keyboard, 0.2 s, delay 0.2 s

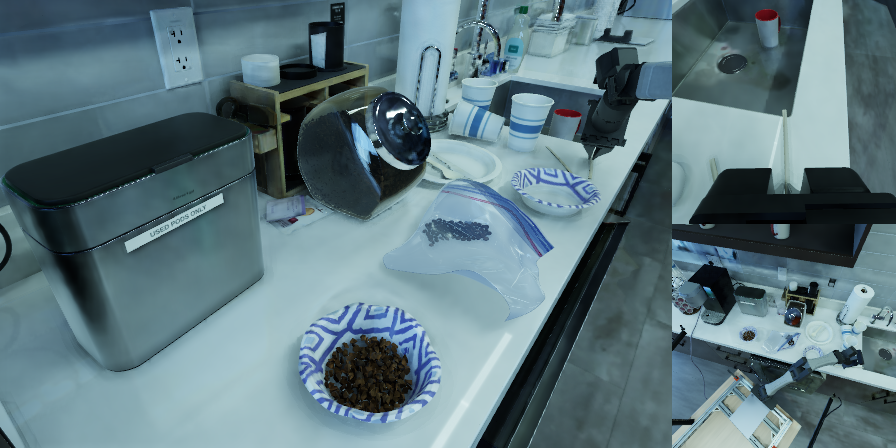R 574 383 873, 35 67 66, 88 0 -47, 3. Camera 395, 0 54 84, 100 0 0

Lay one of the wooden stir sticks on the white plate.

> d1 r7 s3 x3
